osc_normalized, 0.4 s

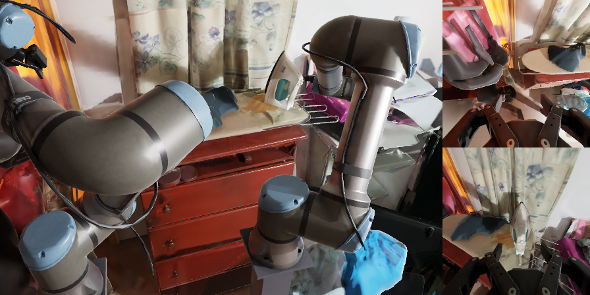R 604 -642 198, 80 42 -42, 46 -89 -1, 87. L 376 322 409, 46 -3 -89, -2 -100 3, 87. Camera -558 28 817, 77 -20 -61, -25 -97 0

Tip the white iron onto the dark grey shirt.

[0.135, 0.062, -0.067, 0.000, 0.000, 0.000, -1.00, 0.000, 0.000, 0.000, 0.000, 0.000, 0.000, -1.00]
